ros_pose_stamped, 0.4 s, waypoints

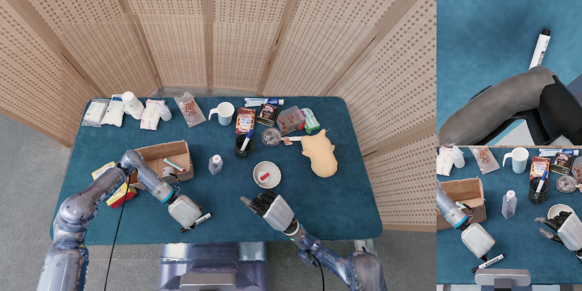R 278 -103 239, 21 89 -40, 18 36 91, 40, tips -14 95 119, -31 130 144, -34 76 91, -46 74 79, -60 76 58. L 241 95 70, -6 6 -100, -73 -68 1, 32, tips 2 95 116, 20 130 139, 25 79 87, 42 76 78, 55 78 64. Camera 224 -10 866, 36 0 -93, 3 -100 1
right_pose: {position: {x: 0.2783, y: -0.1035, z: 0.2388}, orientation: {x: 0.136, y: 0.825, z: 0.547, w: 0.037}}
right_gripper: {position: 0.0402}
right_thumb: {thumb_x: -0.0136, thumb_y: 0.0950, thumb_z: 0.1193}
right_index: {index_x: -0.0314, index_y: 0.1300, index_z: 0.1437}
right_middle: {middle_x: -0.0337, middle_y: 0.0759, middle_z: 0.0907}
right_ring: {ring_x: -0.0456, ring_y: 0.0744, ring_z: 0.0793}
right_little: {little_x: -0.0603, little_y: 0.0758, little_z: 0.0583}
left_pose: {position: {x: 0.2408, y: 0.0949, z: 0.0704}, orientation: {x: -0.916, y: 0.400, z: 0.040, w: 0.015}}
left_gripper: {position: 0.0322}
left_thumb: {thumb_x: 0.0022, thumb_y: 0.0946, thumb_z: 0.1161}
left_index: {index_x: 0.0201, index_y: 0.1298, index_z: 0.1391}
left_middle: {middle_x: 0.0251, middle_y: 0.0791, middle_z: 0.0870}
left_ring: {ring_x: 0.0417, ring_y: 0.0764, ring_z: 0.0781}
left_little: {little_x: 0.0552, little_y: 0.0783, little_z: 0.0638}

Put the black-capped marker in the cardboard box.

right_pose: {position: {x: 0.2785, y: -0.1033, z: 0.2389}, orientation: {x: 0.136, y: 0.825, z: 0.547, w: 0.037}}
right_gripper: {position: 0.0469}
right_thumb: {thumb_x: -0.0134, thumb_y: 0.0954, thumb_z: 0.1188}
right_index: {index_x: -0.0314, index_y: 0.1292, index_z: 0.1436}
left_pose: {position: {x: 0.2076, y: 0.0755, z: 0.0176}, orientation: {x: -0.916, y: 0.399, z: 0.042, w: 0.015}}
left_gripper: {position: 0.0379}
left_thumb: {thumb_x: 0.0021, thumb_y: 0.0948, thumb_z: 0.1159}
